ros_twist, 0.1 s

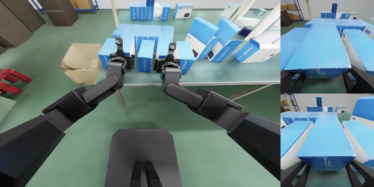R 608 -119 75, 94 -9 -34, -9 -100 2, 82. L 635 111 82, 94 -9 -33, -10 -100 -1, 81. Base. Camera 217 27 382, 50 -1 -87, 0 -100 0

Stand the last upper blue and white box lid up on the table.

right_twist: {linear: {x: -0.001, y: 0.005, z: -0.021}, angular: {x: -0.01, y: -0.05, z: 0.00}}
right_gripper: {position: 0.065}
left_twist: {linear: {x: 0.003, y: 0.003, z: -0.015}, angular: {x: 0.02, y: -0.05, z: 0.00}}
left_gripper: {position: 0.065}
cmd_vel: {linear: {x: 0.000, y: 0.000}, angular: {z: 0.00}}
